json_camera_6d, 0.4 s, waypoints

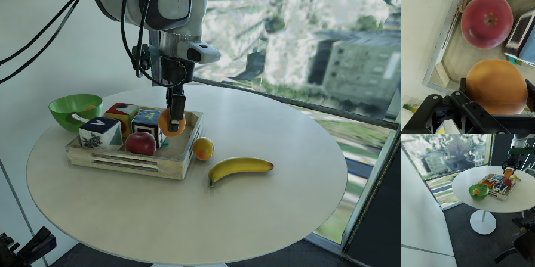R -73 -28 635, -16 87 47, -20 -49 85, 67. Camera 398, 3 -87 -50
{"arm": {"position": [-0.073, -0.028, 0.635], "rotation": [-0.967, -0.040, -0.252, -0.200, -0.492, 0.847], "gripper": 0.067}}

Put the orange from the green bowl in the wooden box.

{"arm": {"position": [-0.073, 0.017, 0.670], "rotation": [-0.970, -0.040, -0.242, -0.190, -0.497, 0.847], "gripper": 0.027}}
